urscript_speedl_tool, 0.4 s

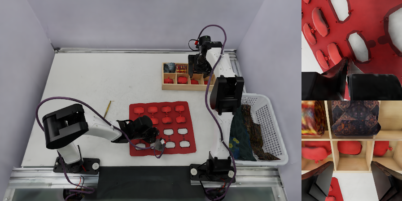R 267 858 664, 0 95 32, 100 0 -1, 65. L 14 927 385, 60 73 33, -37 62 -69, 0. Camera 944, 1 86 51, 100 -1 0

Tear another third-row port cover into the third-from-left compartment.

speedl(in_tool([-0.115, -0.083, -0.042, 0.03, -0.15, -0.04]), a=5) # right
rq_move(52) # right
speedl(in_tool([-0.001, 0.001, -0.003, 0.04, 0.02, 0.00]), a=5) # left
rq_move(255) # left
